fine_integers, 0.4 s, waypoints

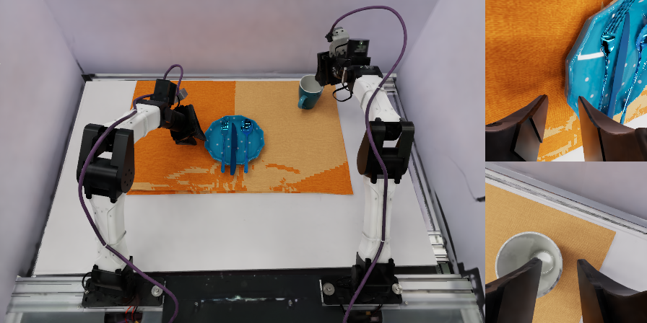R 651 -271 133, 78 30 -56, 35 -94 -1, 39. L 461 137 46, 36 -45 -82, 7 -86 50, 33. Camera -168 11 964, 51 -1 -86, -1 -100 1
65103,-27058,13346,-25870,-4553,-13740,3861,46136,13723,4615,25859,2246,4594,3281

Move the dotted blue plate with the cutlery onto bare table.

66104,-26789,10536,-25818,-4545,-13939,3946,47415,11922,2536,25746,2106,4773,3218
